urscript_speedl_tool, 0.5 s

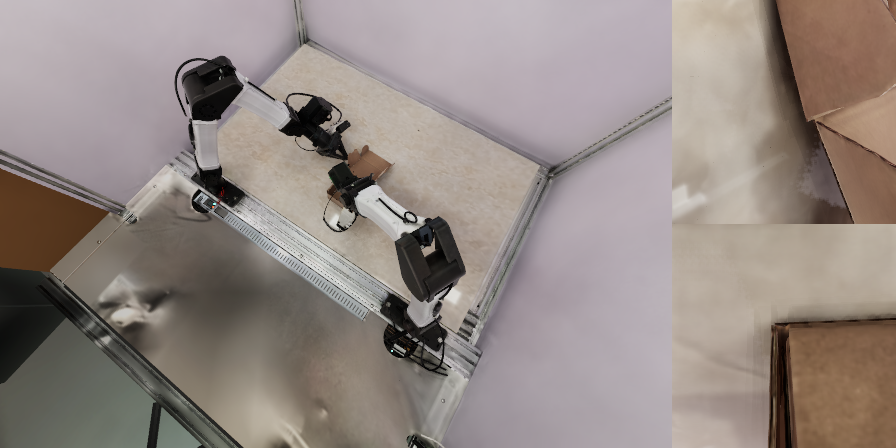R 86 776 318, 22 92 34, -80 -3 60, 8. L 31 781 495, 75 59 -29, 48 -80 -36, 0. Camera 819, 0 96 30, 100 0 0

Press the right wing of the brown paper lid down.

speedl(in_tool([0.000, 0.000, 0.000, 0.00, 0.00, 0.00]), a=5) # right
rq_move(246) # right
speedl(in_tool([-0.015, -0.012, 0.020, -0.01, 0.01, -0.01]), a=5) # left
rq_move(255) # left
